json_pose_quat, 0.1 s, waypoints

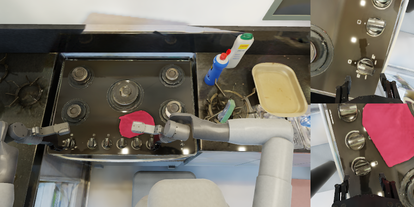R 314 80 35, 7 33 -94, 99 -17 1, 61. L 308 502 35, 10 -28 -96, -95 -32 -1, 61. Camera 119 70 982, 37 0 -93, 1 -100 0
{"right": {"position": [0.314, 0.080, 0.035], "rotation": [0.109, -0.754, -0.634, -0.135], "gripper": 0.061}, "left": {"position": [0.308, 0.502, 0.035], "rotation": [0.084, 0.803, -0.577, 0.123], "gripper": 0.061}}

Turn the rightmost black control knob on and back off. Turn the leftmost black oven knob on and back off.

{"right": {"position": [0.312, 0.088, 0.005], "rotation": [0.113, -0.755, -0.632, -0.134], "gripper": 0.058}, "left": {"position": [0.307, 0.493, 0.006], "rotation": [0.089, 0.791, -0.593, 0.118], "gripper": 0.058}}
